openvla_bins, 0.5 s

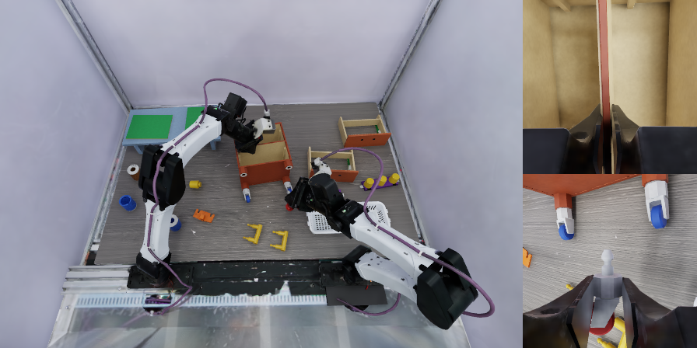R 101 79 906, -44 -26 86, 85 19 49, 24. L -28 -90 1001, 63 29 72, 15 87 -47, 8. Camera 929, -1 -51 -86

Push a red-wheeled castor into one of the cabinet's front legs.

80 125 131 119 92 141 0 128 128 128 128 128 128 0
